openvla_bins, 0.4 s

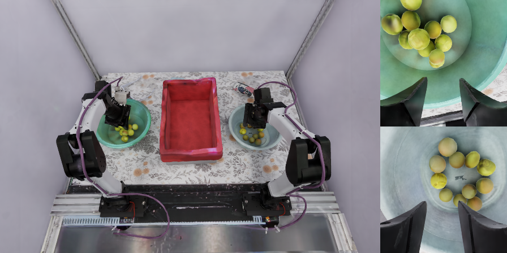R 284 -10 988, 0 5 100, 99 16 -1, 47. L -317 -7 969, 14 21 97, 97 18 -18, 46. Camera 956, -1 -50 -86

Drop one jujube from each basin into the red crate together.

126 130 135 121 131 121 138 124 129 137 119 124 135 136
